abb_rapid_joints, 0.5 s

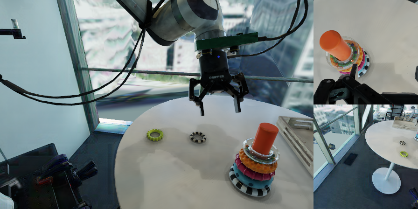R joints -8 26 -2 -98 -34 106 -41, 568 -241 192, -31 -52 -80, -75 65 -13, 88. Camera 200 -431 426, 55 69 -47, 78 -62 0
MoveAbsJ [-8.4,25.5,-2.0,-97.8,-34.5,105.6,-40.9], vmax, fine, tool0;
g_MoveTo 87.6;

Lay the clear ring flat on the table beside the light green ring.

MoveAbsJ [-9.3,36.1,-2.8,-85.0,-39.9,104.5,-53.6], vmax, fine, tool0;
